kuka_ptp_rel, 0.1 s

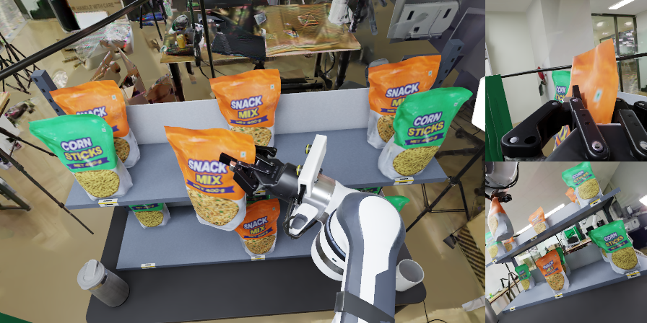R joints -1 -44 -21 -139 88 96 91, 387 67 729, 37 91 20, 92 -35 -15, 28. Camera -7 -1 1182, 64 6 -77, 4 -100 -5

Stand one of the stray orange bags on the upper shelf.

PTP_REL {A1 0.28, A2 2.54, A3 -0.66, A4 1.60, A5 0.59, A6 -0.84, A7 -0.85}
GRIP(0.3)
